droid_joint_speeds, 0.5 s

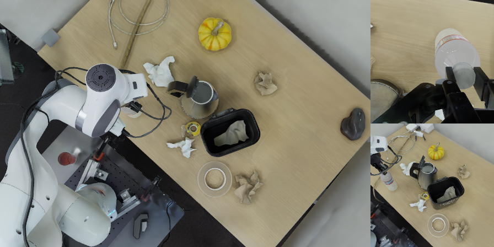R joints 8 -31 9 -152 6 123 5, 353 113 205, 0 0 -100, -12 99 0, 27. Camera 333 -157 1354, 8 7 -99, 65 -76 0

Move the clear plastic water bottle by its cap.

[0.04, 0.33, 0.18, 0.25, 0.01, 0.09, 0.22, 1.00]
